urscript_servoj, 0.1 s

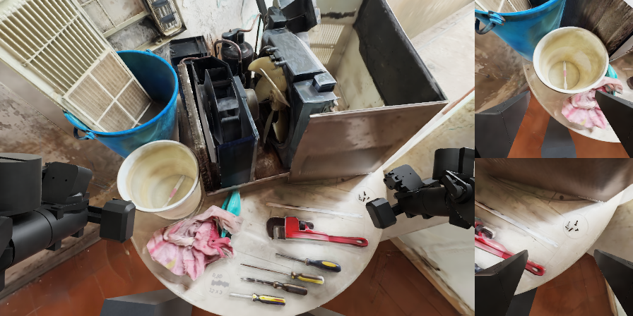R joints -11 99 80 -58 -11 -37, 368 -347 128, 26 14 -96, 45 -89 -1, 86. L joints -3 67 84 -74 2 2, 264 287 294, 55 -5 -84, -9 -100 0, 85. Camera 158 24 728, 45 4 -89, 9 -100 0
servoj([-0.1996, 1.7360, 1.4048, -1.0060, -0.1881, -0.6390]) # right
rq_move(1) # right
servoj([-0.0485, 1.1669, 1.4644, -1.2893, 0.0287, 0.0382]) # left
rq_move(3) # left

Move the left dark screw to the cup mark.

servoj([-0.1960, 1.7309, 1.4317, -1.0487, -0.1736, -0.6021]) # right
rq_move(0) # right
rq_move(0) # left
